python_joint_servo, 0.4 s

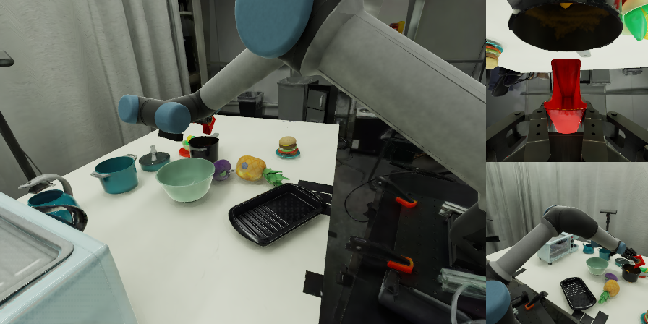R joints -180 -30 62 -122 -160 -91, 802 -99 167, 0 -94 -35, 100 0 0, 29. Camera 187 495 421, 53 -71 -46, -81 -59 -4
arm.servo_j([-3.143, -0.527, 1.081, -2.135, -2.791, -1.586])
arm.gripper.move(0.029)

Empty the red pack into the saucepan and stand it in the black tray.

arm.servo_j([-3.143, -0.588, 1.062, -2.039, -2.792, -1.028])
arm.gripper.move(0.000)
